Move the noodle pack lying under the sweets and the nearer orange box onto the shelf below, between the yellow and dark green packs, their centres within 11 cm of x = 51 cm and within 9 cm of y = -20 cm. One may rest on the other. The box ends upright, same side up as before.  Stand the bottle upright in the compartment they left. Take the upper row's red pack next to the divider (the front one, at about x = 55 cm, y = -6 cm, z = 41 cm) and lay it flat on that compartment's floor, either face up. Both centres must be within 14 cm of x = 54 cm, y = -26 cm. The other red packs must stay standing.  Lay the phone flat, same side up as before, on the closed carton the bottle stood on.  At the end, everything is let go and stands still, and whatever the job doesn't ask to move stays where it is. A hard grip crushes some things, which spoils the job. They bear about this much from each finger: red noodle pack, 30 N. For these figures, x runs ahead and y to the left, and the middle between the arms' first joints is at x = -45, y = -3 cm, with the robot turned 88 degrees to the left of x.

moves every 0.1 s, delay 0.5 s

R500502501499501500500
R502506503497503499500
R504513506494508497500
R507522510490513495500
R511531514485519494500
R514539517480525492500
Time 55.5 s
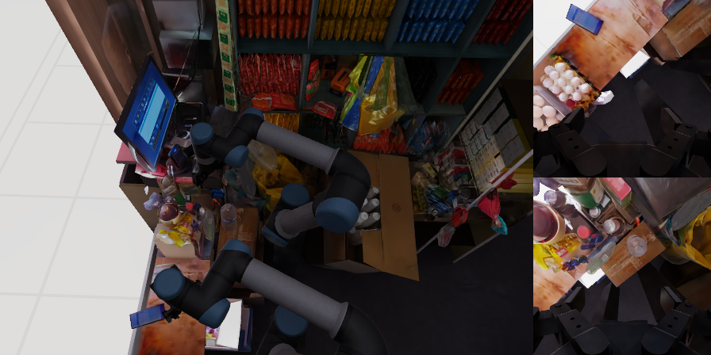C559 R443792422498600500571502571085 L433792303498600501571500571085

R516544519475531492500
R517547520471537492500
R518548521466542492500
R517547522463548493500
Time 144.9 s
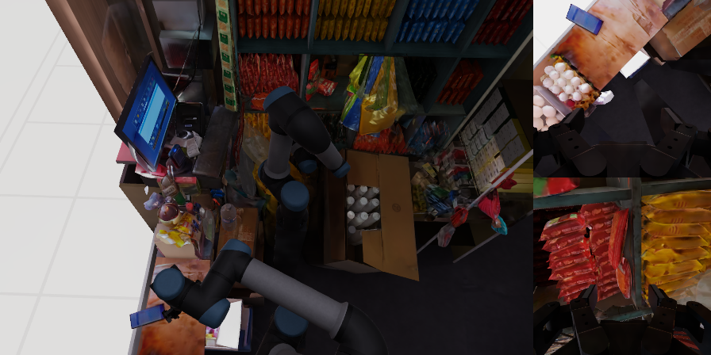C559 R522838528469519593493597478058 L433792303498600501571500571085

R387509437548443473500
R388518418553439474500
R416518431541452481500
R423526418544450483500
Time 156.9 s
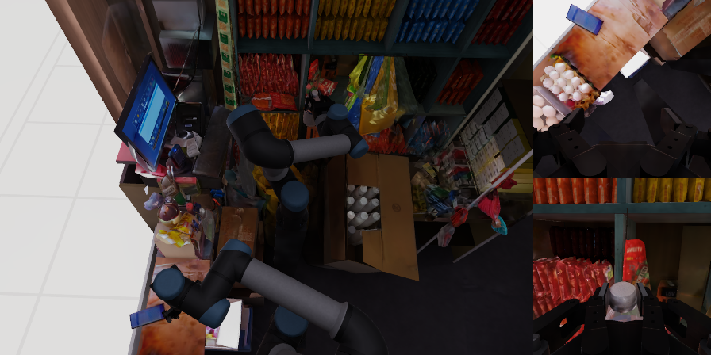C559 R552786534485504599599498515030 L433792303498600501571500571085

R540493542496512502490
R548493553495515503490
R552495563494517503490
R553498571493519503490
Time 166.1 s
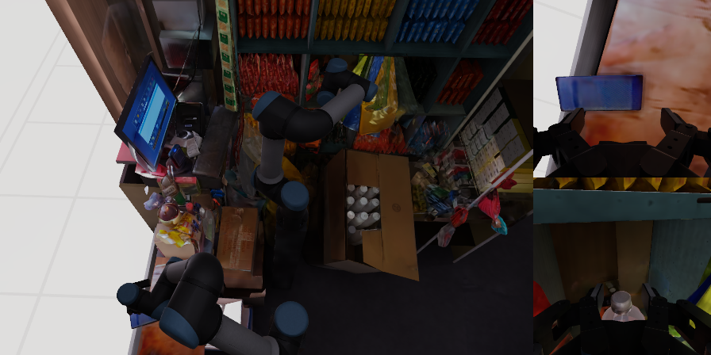C559 R581781574529521593596500470044 L373890318500600500596500528085

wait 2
L500500500500499500500
L499501500500496500500
L498503500500492500500
L497505499500487500500
L496508499500481500500
L494510499500476500500
L493513499500471500500
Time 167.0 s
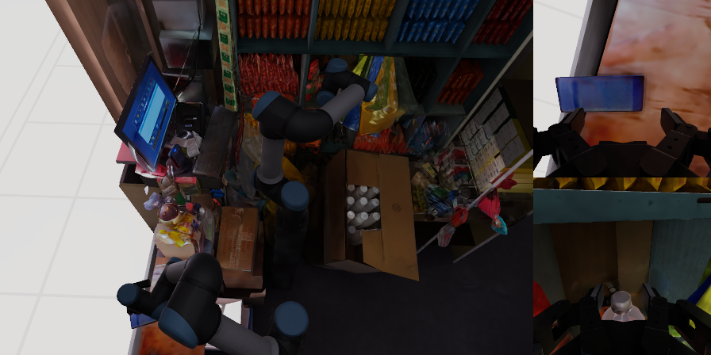C559 R581781574529521593596500470044 L373891318500600500596500528085

L492515499500467500500
L492517498500463500500
L491518498500460500500
L491519498500457500500
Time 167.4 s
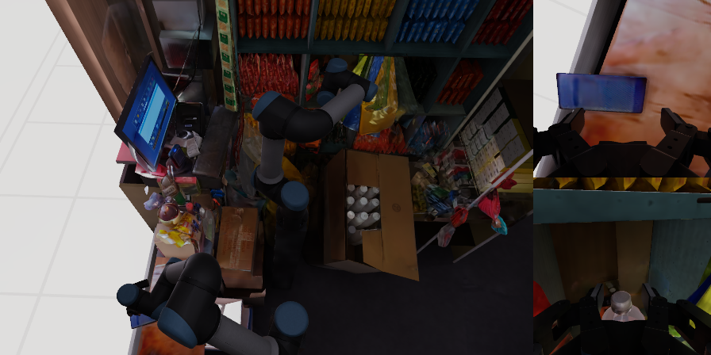C559 R581781574529521593596500470044 L372892318500600500593500537085

L490520497500455500500
L490521497500454500500
L491522497500453500500
L491522497500454500500
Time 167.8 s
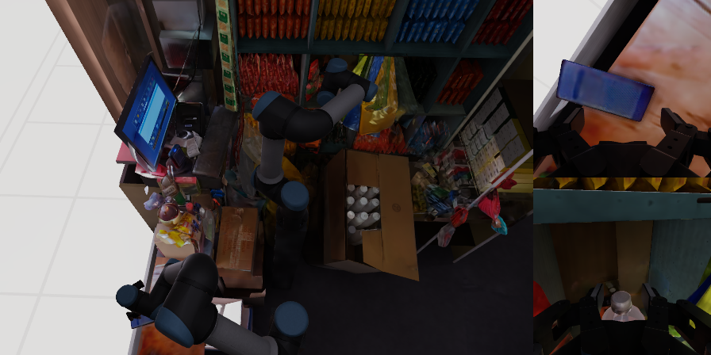C559 R581781574529521593596500470044 L370895318500600500580500560085

L491522497500455500500
L492521497500456500500
L492520497500458500500
L493519497500461500500
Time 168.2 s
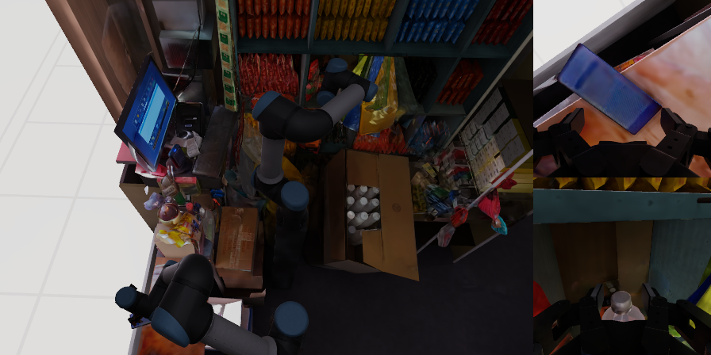C559 R581781574529521593596500470044 L368900317500600500553500585085

L494518497500464500500
L495516497500468500500
L496514498500473500500
L497511498500478500500
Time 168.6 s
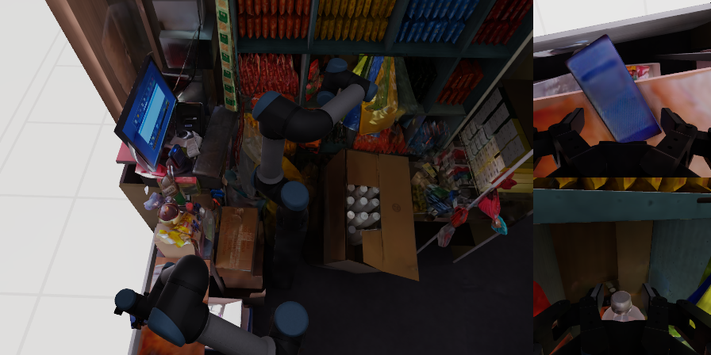C559 R581781574529521593596500470044 L366905316500600500517500599085

L498508499500484500500
L498505499500490500500
L499503499500494500500
hold
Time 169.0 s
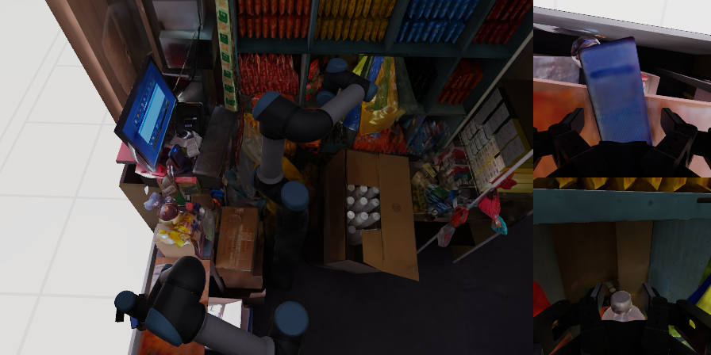C559 R581781574529521593596500470044 L364909316500600500486500599085

hold
hold
hold
L500500500500500500460
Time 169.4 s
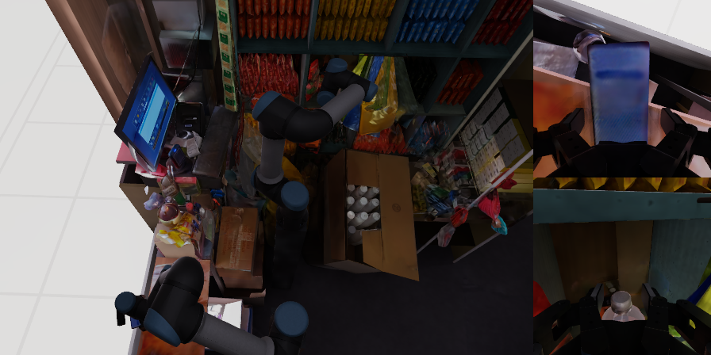C559 R581781574529521593596500470044 L364912315500600500472500596085

L500500500500500500460
L500500500500500500460
hold
L500500500500500500460
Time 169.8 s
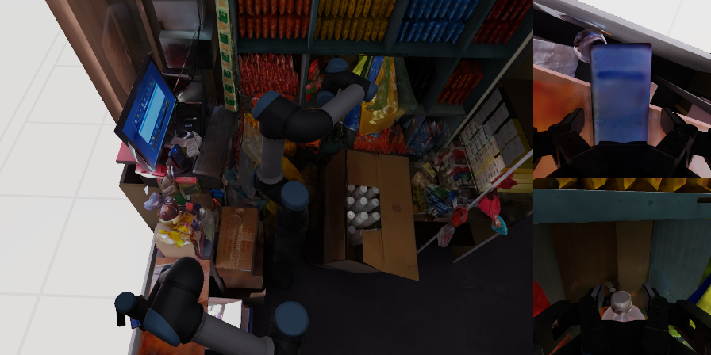C559 R581781574529521593596500470044 L364912315500600500470500595085

L500500501500501500460
L501500500500501500460
L500500500500500500460
L501500500
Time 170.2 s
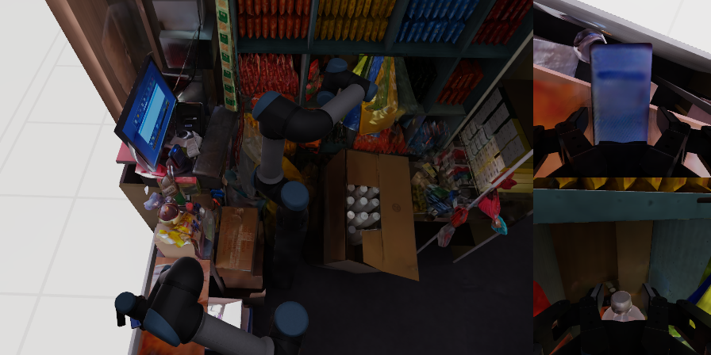C559 R581781574529521593596500470044 L364912315500600500469500595077

L501500500
L501500500
L501500500
L502495501
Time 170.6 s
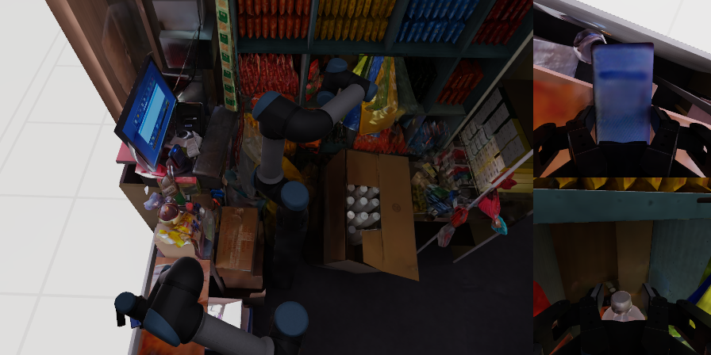C559 R581781574529521593596500470044 L364912315500600500470500595062

L503489501
L504486501
L504480502
L504477502
L503478502
L502482502
L501487501
L500491501
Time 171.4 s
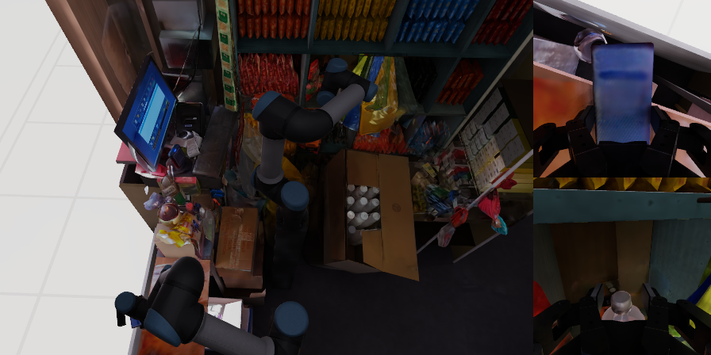C559 R581781574529521593596500470044 L364911315500600500469500595062

L500494501
L500496501
L500497501
L500498501
